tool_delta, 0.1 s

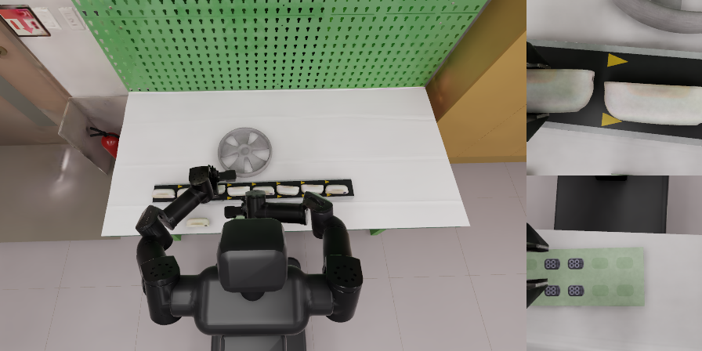R -35 1377 372, -1 100 -1, -7 0 100, 24. L -236 1350 513, 3 100 2, 13 2 -99, 38. Camera 1427, 1 92 40, 100 -1 0

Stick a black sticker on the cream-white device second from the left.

R501498502500500500501 L500502518499500500462
